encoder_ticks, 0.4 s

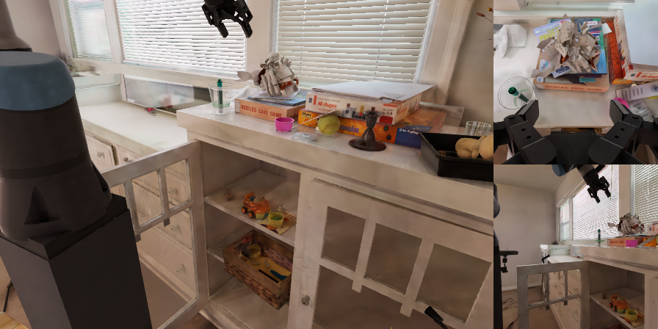R joints -194 -90 120 -158 -90 0, 583 -11 272, 59 -16 -79, -25 -97 1, 84. Camera -224 -439 271, 82 40 -41, 44 -90 0
-162,1024,3416,255,1019,2050,84

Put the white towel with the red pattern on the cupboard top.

-184,894,3480,374,1033,2033,85
